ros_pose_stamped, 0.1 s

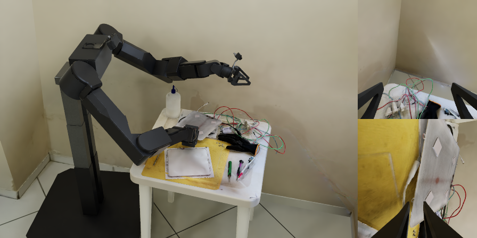R 450 43 35, 15 76 -63, 13 62 78, 20. L 693 167 303, 94 -9 -33, 0 -97 26, 99. Camera 550 -1547 1232, -9 82 -56, 99 11 0
right_pose: {position: {x: 0.4498, y: 0.0425, z: 0.0354}, orientation: {x: 0.090, y: 0.898, z: 0.429, w: 0.040}}
right_gripper: {position: 0.0199}
left_pose: {position: {x: 0.6932, y: 0.1668, z: 0.3026}, orientation: {x: 0.813, y: 0.075, z: 0.567, w: 0.107}}
left_gripper: {position: 0.0994}

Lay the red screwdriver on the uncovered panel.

right_pose: {position: {x: 0.4350, y: 0.0175, z: 0.0532}, orientation: {x: 0.141, y: 0.896, z: 0.420, w: 0.023}}
right_gripper: {position: 0.0251}
left_pose: {position: {x: 0.6932, y: 0.1668, z: 0.3025}, orientation: {x: 0.813, y: 0.075, z: 0.568, w: 0.107}}
